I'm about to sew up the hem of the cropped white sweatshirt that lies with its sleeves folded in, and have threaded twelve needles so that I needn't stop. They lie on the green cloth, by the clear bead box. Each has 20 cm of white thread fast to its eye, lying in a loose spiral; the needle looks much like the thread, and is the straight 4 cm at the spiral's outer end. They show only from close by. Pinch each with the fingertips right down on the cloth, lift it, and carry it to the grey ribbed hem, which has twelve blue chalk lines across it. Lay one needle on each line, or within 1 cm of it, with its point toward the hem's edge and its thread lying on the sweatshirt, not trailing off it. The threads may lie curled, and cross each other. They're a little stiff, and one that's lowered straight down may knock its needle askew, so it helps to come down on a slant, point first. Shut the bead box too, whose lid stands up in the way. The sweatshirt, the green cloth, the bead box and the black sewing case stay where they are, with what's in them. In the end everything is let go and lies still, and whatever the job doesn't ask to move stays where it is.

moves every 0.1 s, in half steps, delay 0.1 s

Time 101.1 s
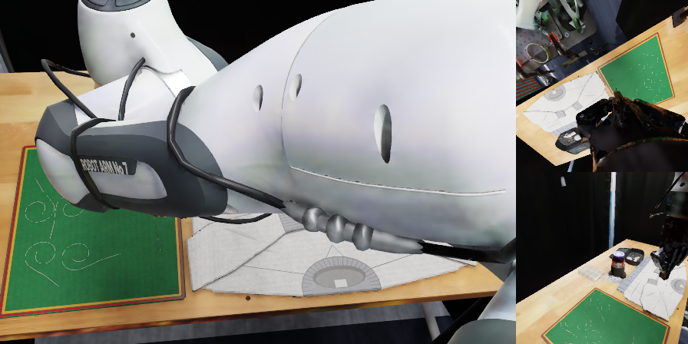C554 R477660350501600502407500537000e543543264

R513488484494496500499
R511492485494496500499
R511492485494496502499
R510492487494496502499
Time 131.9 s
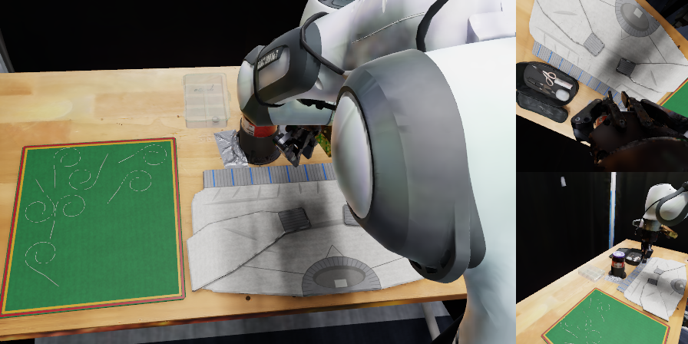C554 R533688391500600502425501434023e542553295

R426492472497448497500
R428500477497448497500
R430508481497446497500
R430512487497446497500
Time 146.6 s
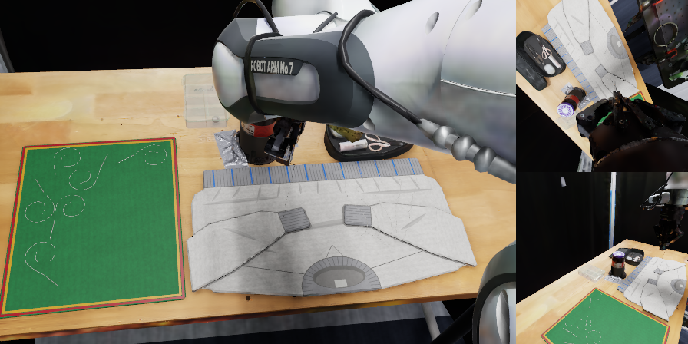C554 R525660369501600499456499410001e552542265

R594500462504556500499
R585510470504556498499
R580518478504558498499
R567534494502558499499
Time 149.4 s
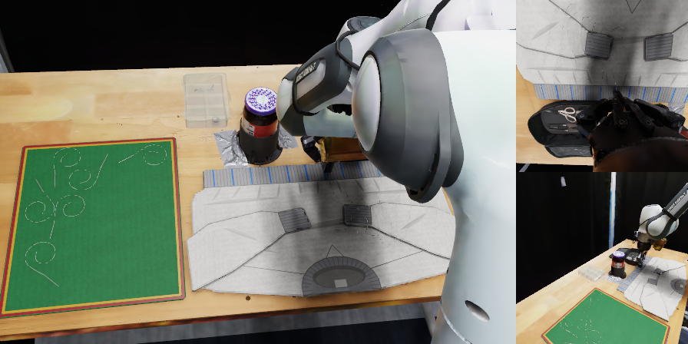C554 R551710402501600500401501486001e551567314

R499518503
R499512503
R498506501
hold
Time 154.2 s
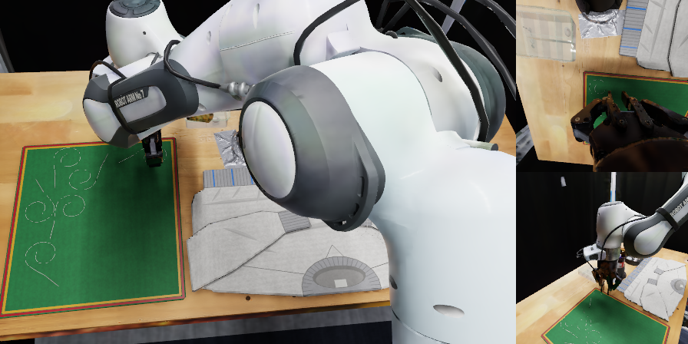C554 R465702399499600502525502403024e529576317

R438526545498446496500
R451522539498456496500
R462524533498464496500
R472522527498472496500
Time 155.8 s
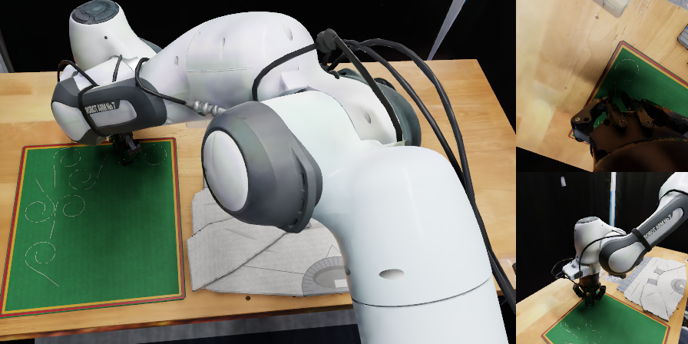C554 R450712406499600501559502420024e522594324

R504500505
R502500504
hold
hold
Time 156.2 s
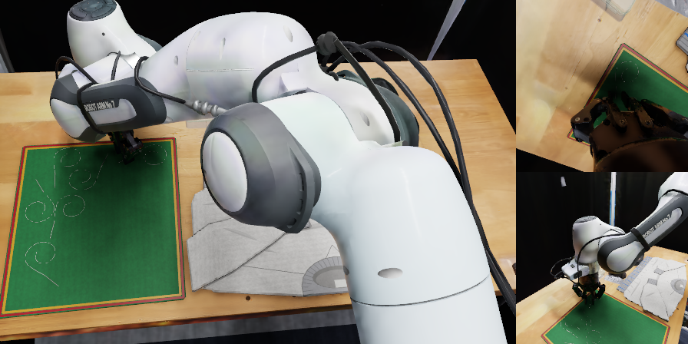C554 R451712407500600500561500421024e522595324

hold
hold
hold
hold
hold
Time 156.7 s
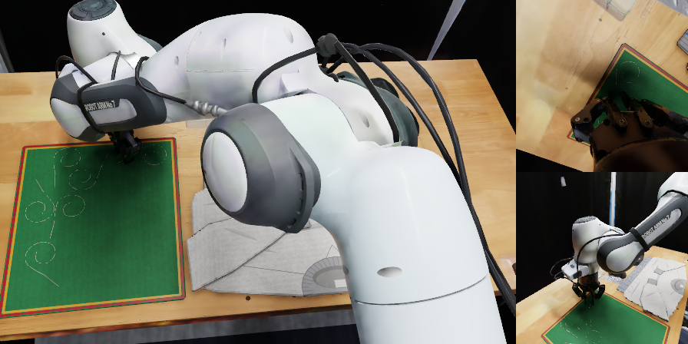C554 R451712407500600500561500421024e522596325

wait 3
R500506500
R502512504
R502520504
R500524504
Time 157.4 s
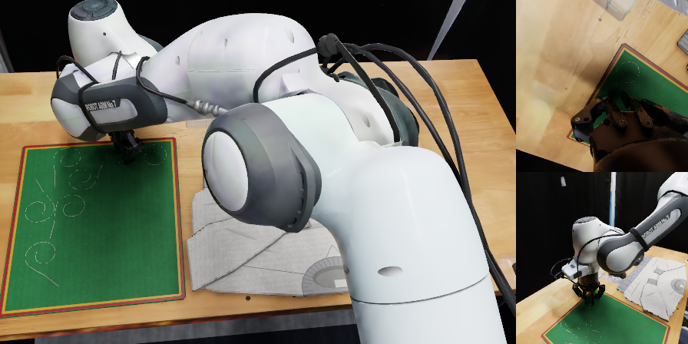C554 R451713407500600500561500421024e522596325

R499524507
R497526508
R498526505
R498526505
R498526505503502501475
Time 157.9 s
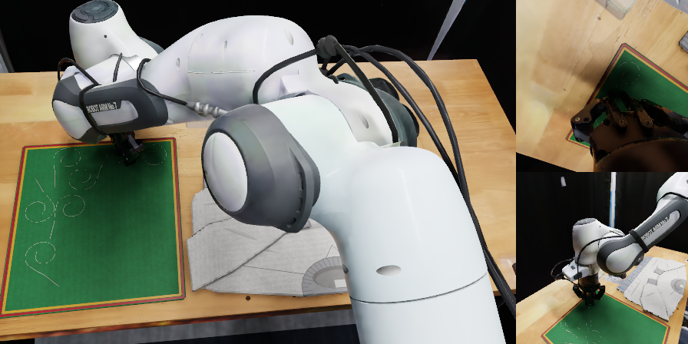C554 R451714407500600499561500421024e522597325

R498526505503502501475
R499526503503502501479
R500526500502502499488
R501526497
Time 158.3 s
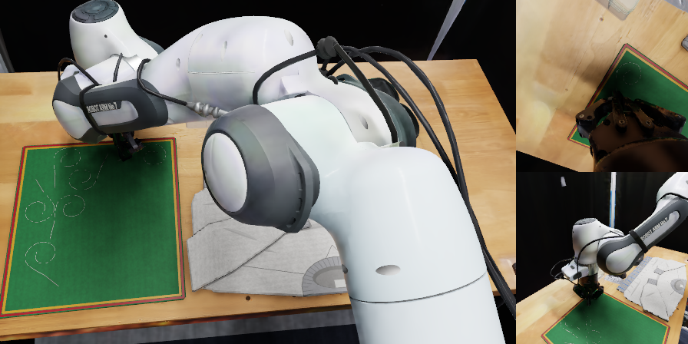C554 R450714408499600500561501421001e522597325

R503526497
R503526497
R503526497
R503526497
R503526497
R503526497
R503526497
R503508497
R504490494
R504454494500508500499
R504420494500514500499
R510374492499526498499
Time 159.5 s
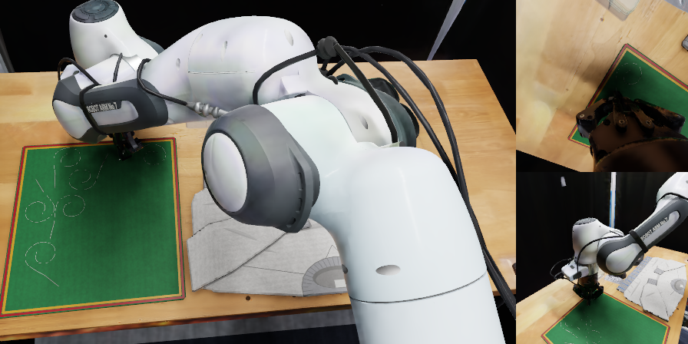C554 R450713408499600501561501421000e522596325

R517340484499534498499
R535328470497538499499
R551330455498542501499
R571344441497542499499
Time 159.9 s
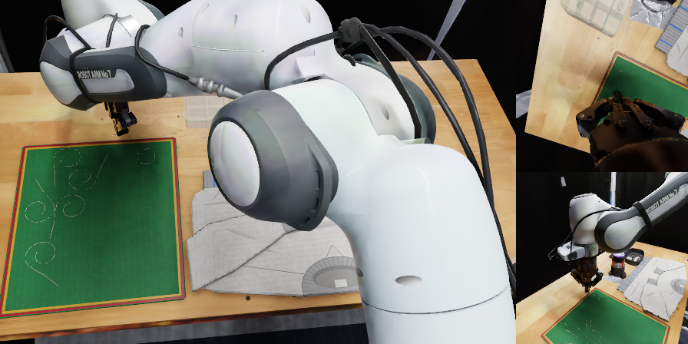C554 R451693409500600502550502413000e524587321

R582356432497542499499
R584372429496540500499
R580386431496538500499
R571404435497534499499
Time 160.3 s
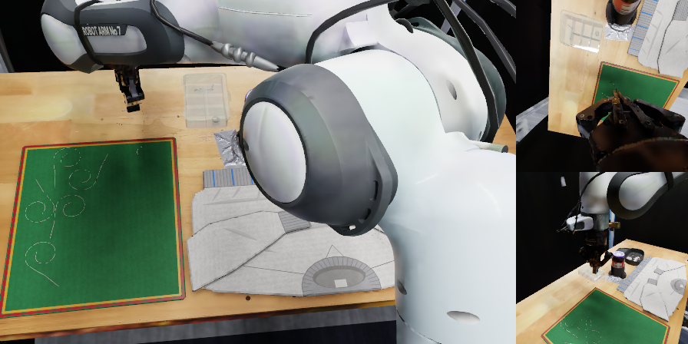C554 R460673405500600502534501406000e530572313

R560418441498530501499
R546436449498524501499
R538448454498520501499
R526464463498516501499
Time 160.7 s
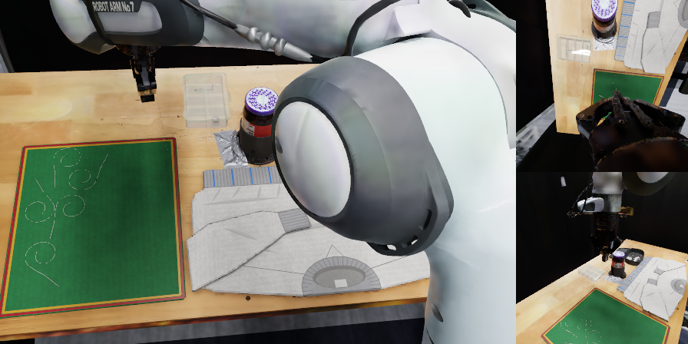C554 R468663400501600501523501403000e534563306

R518476469499512503499
R511484474499510503499
R509486479499508503499
R506486483499508503499
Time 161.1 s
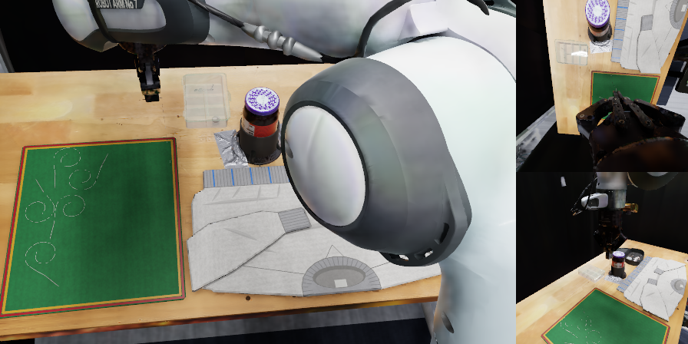C554 R470661399501600501521501402000e535560303

R506484483499508503499
R505484487501506502500
R506488489
R504494494
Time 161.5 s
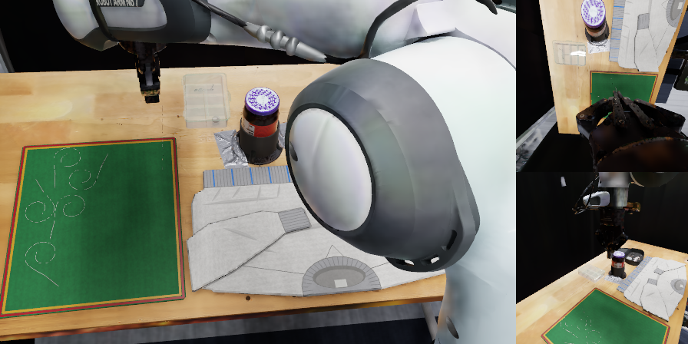C554 R470659397500600500518500402000e536559302

hold
R499504503
R499506507
R497504508
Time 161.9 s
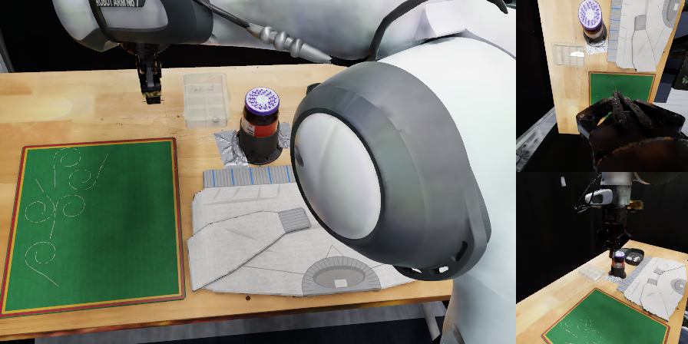C554 R471658395501600500517500402000e536558300

R497502508
R496502506
R495502504
R495502504
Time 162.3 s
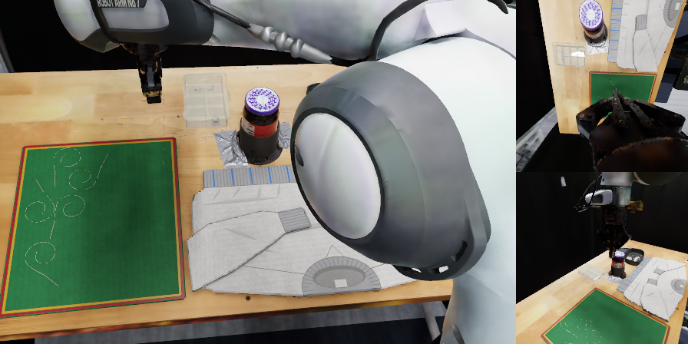C554 R471658396500600501517501401000e536558300

R497502503
R497502503
R497502503
R497502503
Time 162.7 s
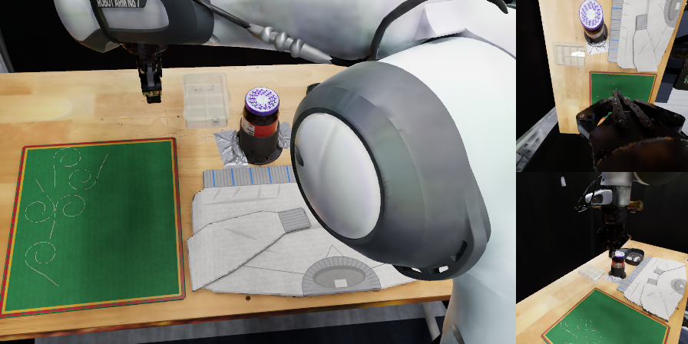C554 R471658396500600501517501401000e536558300

R497502503
R497500503
R497500503
R497498503
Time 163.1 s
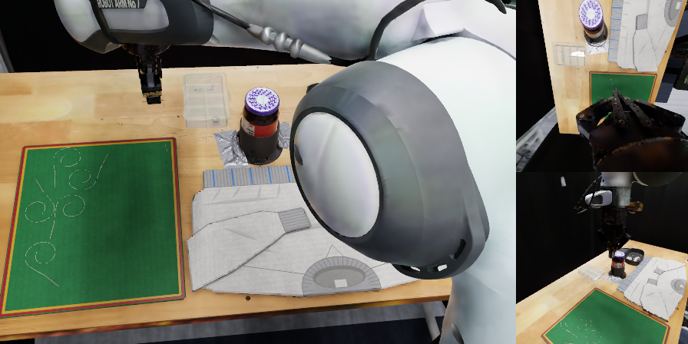C554 R471659396500600501517501401000e536558301

hold
hold
hold
hold
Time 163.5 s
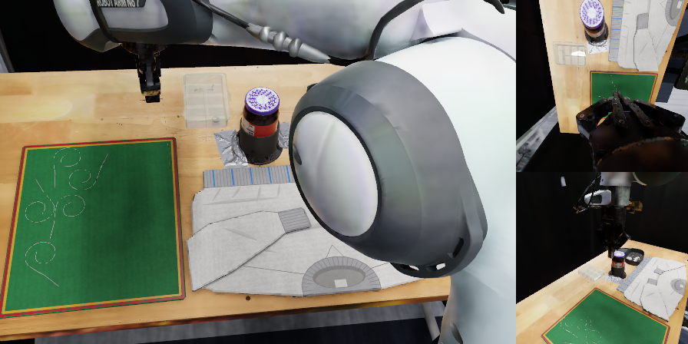C554 R470659396500600501517501401000e536558301

hold
hold
hold
hold
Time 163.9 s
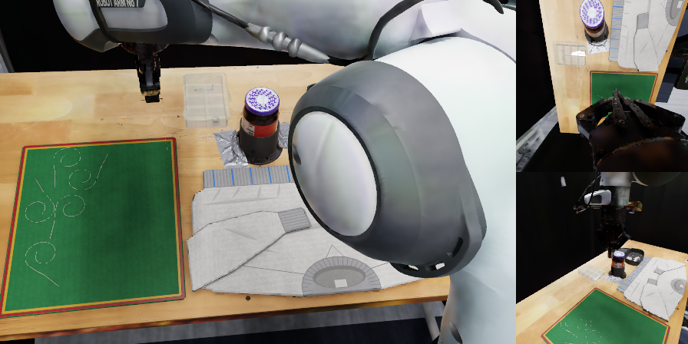C554 R470659397500600501517501402000e536558301

R521500487500510500499
R538500478500518500500
R562500462498530501499
R580496448500540500499
R594492438502546499499
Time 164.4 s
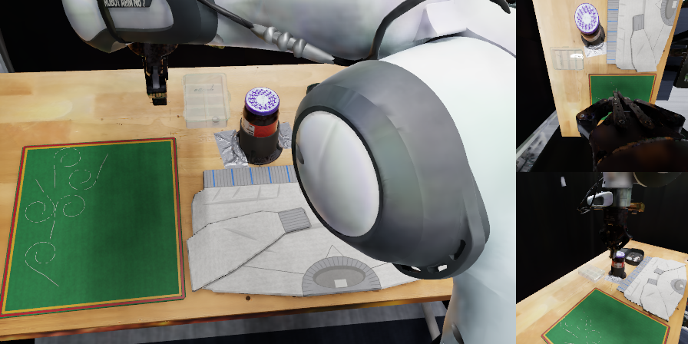C554 R474660396500600499510499401000e537557300

R600490433504548500500
R601490429504548500500
R600492427504548500499
R599494425504548500500
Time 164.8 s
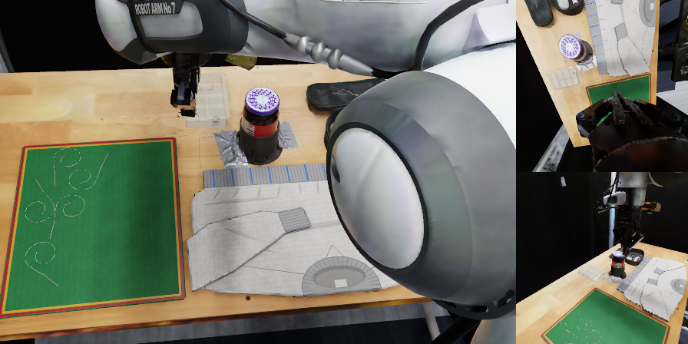C554 R487659390500600499489499401000e541552292

R597496426504548500499
R598496428504548500499
R598496428504548500500
R598496428504550500499
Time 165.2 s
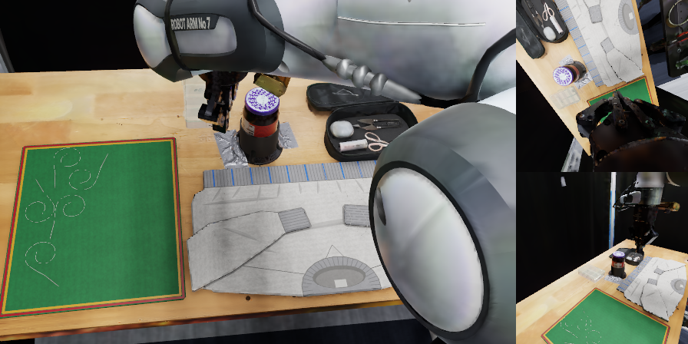C554 R500659382500600498468499405000e545547282

R596496428504550500499
R596496428506550498499
R595498431506548498499
R595498431506548498500
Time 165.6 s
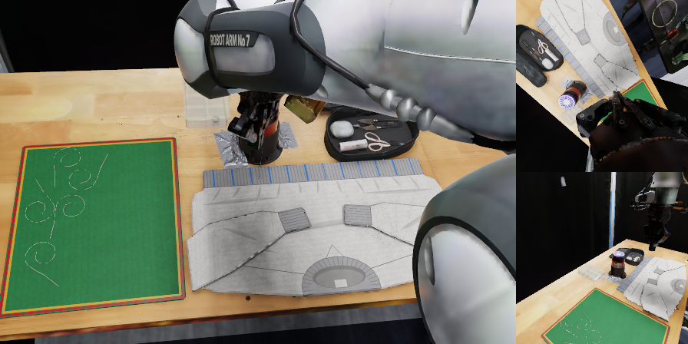C554 R513659375500600498448499415000e547544272

R595500431506550500500
R594506440506554500500
R595514446506556500500
R583532466506558500500
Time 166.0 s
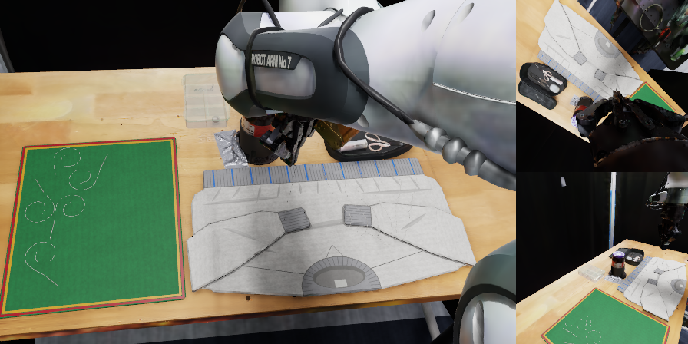C554 R526659368500600498430499429000e549542264

R573546483507560501500
R554562506509558501499
R538572525509556501500
R525582540507552501499
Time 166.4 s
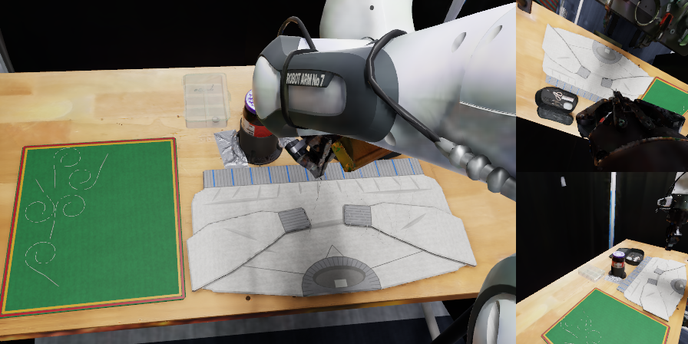C554 R537665368499600502413500451000e550542263

R520586548505548502500
R517588553506540500500
R516586560506534500500
R515584563508528499499
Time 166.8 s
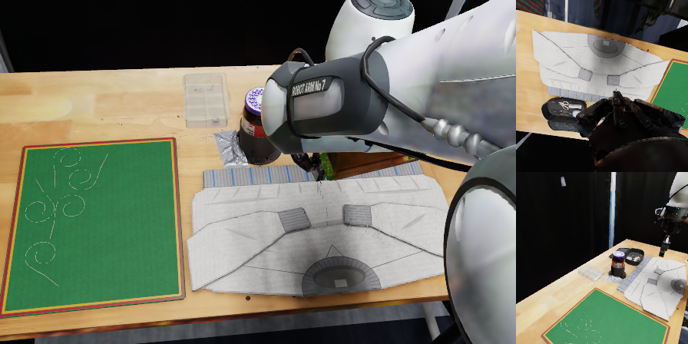C554 R539676374498600505404500471000e551544274

R516584565509522501499
R516584565509520501500
R517582564509518501500
R514582566506516500500
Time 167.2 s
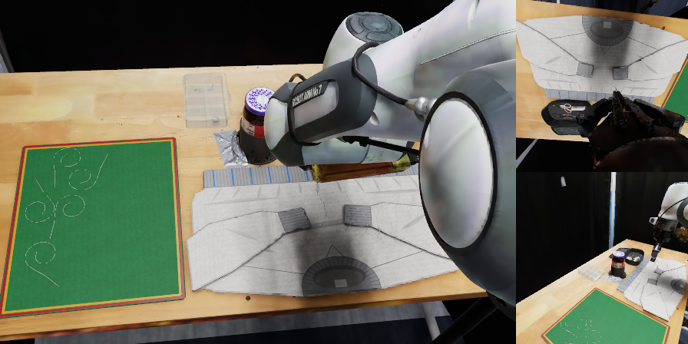C554 R541688383498599510402500481000e552549288

R510582567506514500500
R503576566504510500499
R497570562504508498499
R493556552
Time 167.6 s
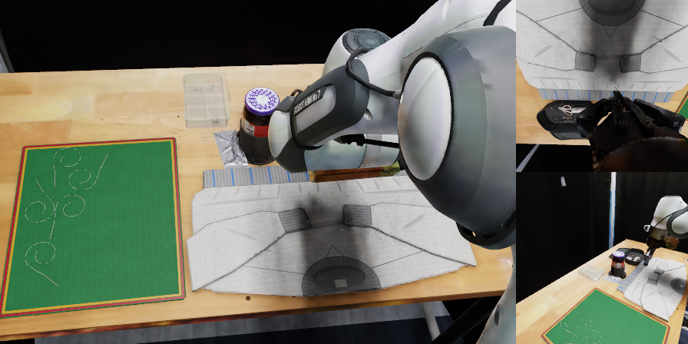C554 R543699392498599513401500486000e553555300

R490546545
R491536536
R492530529
R495526524
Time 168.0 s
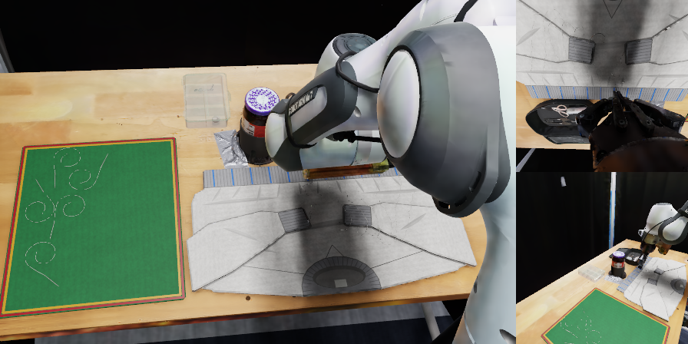C554 R542706399499599513401501486000e553561308

R497522519
R497520514
R497520510
R496520506
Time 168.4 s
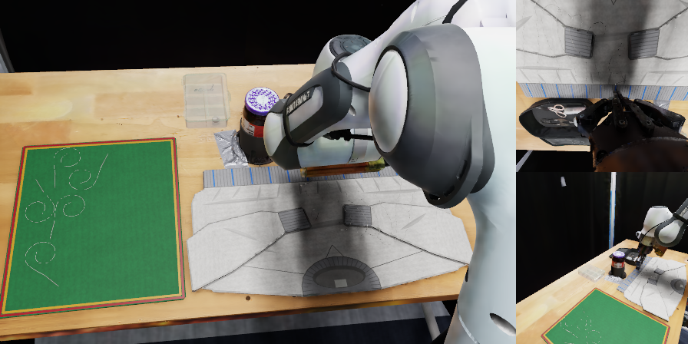C554 R542709402499599513401501486000e553564311

R495520504
R496514502
R496508502
R497504499
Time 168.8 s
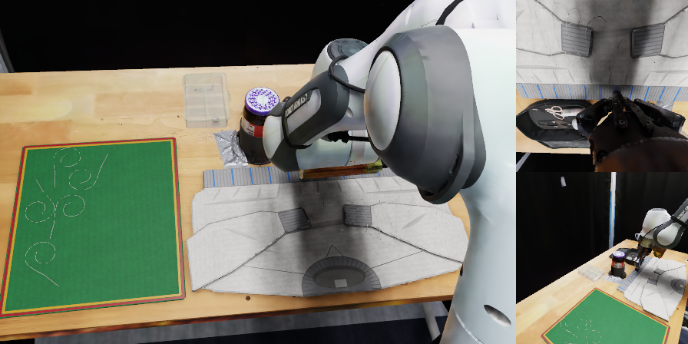C554 R542711402499599513401501486000e552566313

hold
hold
hold
R497502497
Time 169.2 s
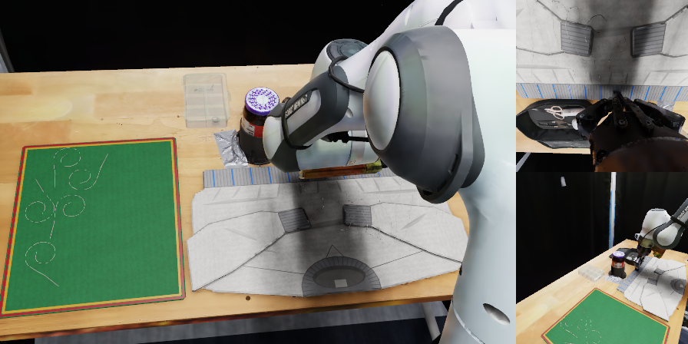C554 R542711403499599513401501487000e552566313

R498502494
R498500494
R500500494
R500498496
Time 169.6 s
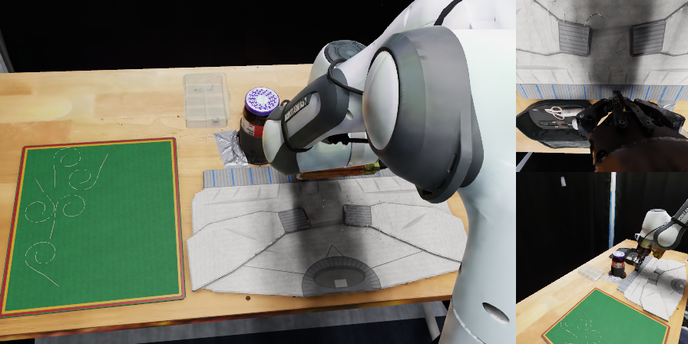C554 R542712403500599514401501488000e552566313

R500498496
R499498498
R499496498
hold
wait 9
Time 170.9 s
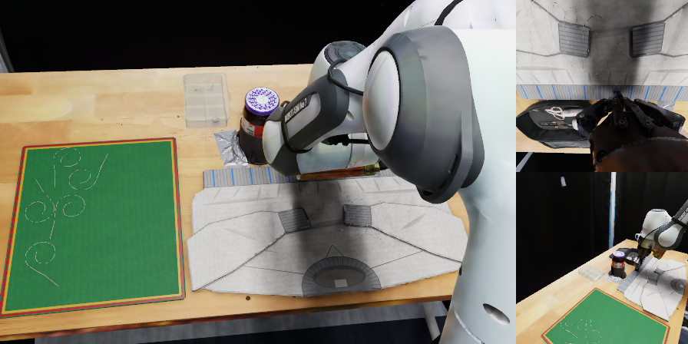C554 R541712402500599514401501488000e552566313

hold
hold
hold
R502502499500500500522
R502500499500500500522
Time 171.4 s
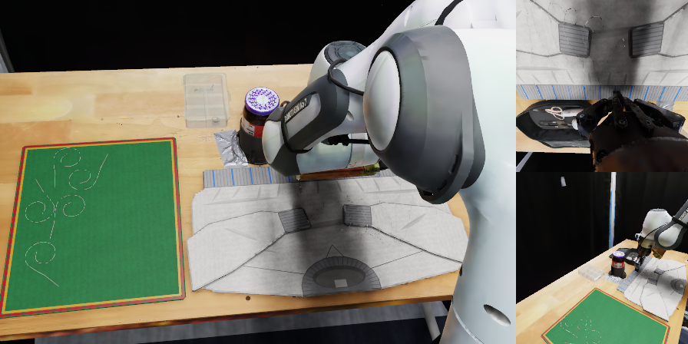C554 R541711402500599514401501488002e552566313

R502500499501500502519
R502498499501500502510
R498478496
R494458491498500501500
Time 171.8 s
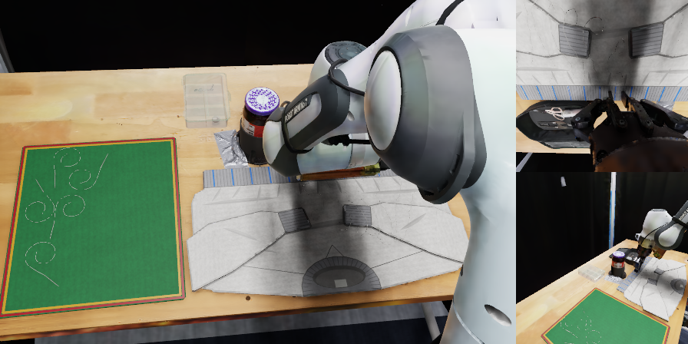C554 R541711402499599514401501488022e552565313

R473442481496502500500
R455434469491504499500
R440434460489506500500
R432436454487508499500
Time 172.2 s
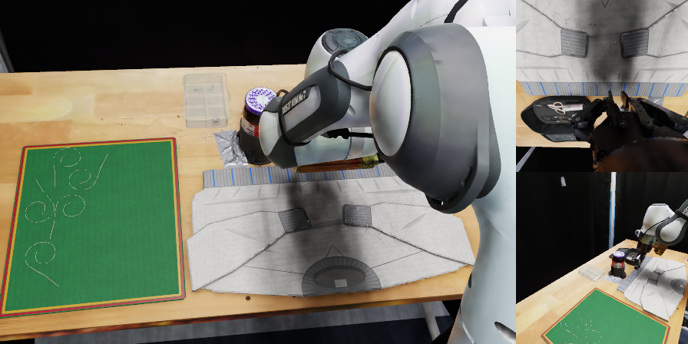C554 R538704401500599513401501488022e552562309

R428440451487508499500
R429442453487508499500
R426446457487510501500
R425448459487510501500
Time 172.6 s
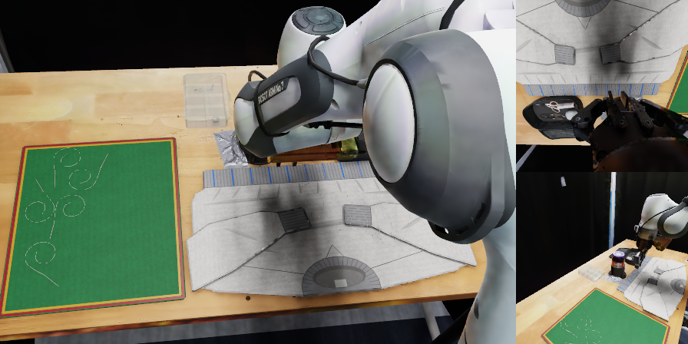C554 R528695395501600508400502490022e548557302

R419458466487512501500
R413464473487512501500
R405478485490512502500
R402488497492512501500
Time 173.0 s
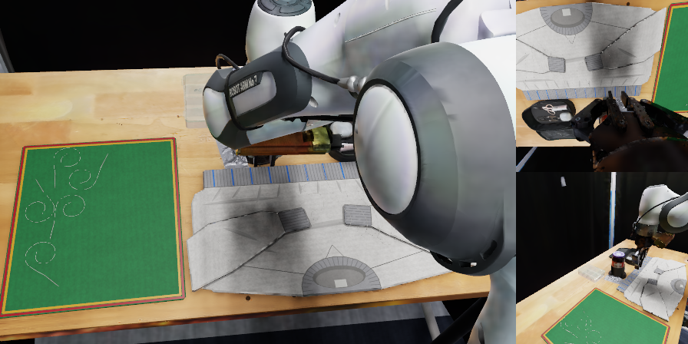C554 R516689390502600503400502495022e545554297

R400502508493514503500
R402516518494514502500
R401528527494512502500
R401538532494512500500
